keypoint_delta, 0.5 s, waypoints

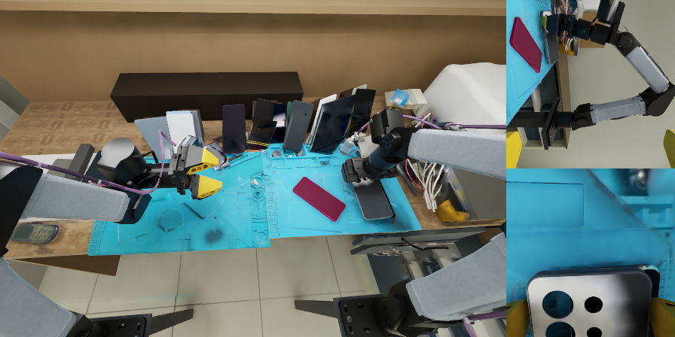R 359 538 324, 18 95 25, 98 -21 6, 77. L -72 410 240, 100 0 6, 0 -100 2, 92. Camera 565, 3 85 53, 100 -4 0

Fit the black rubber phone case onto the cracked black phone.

R522500502501498499491504500 L500500500500495500500504500
